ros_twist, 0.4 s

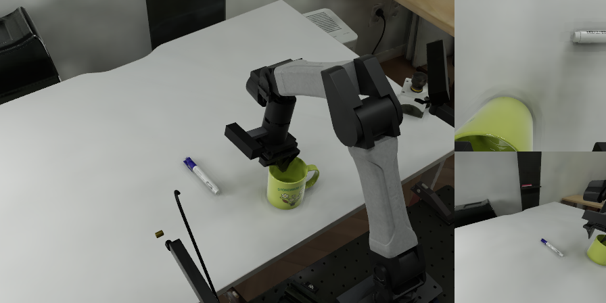R 396 -39 71, -3 20 -98, 100 5 -2, 36. Camera -238 510 994, 58 -37 -73, -54 -84 0

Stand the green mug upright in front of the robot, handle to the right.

twist: {linear: {x: 0.001, y: 0.001, z: 0.000}, angular: {x: 0.00, y: 0.00, z: 0.00}}
gripper: {position: 0.036}
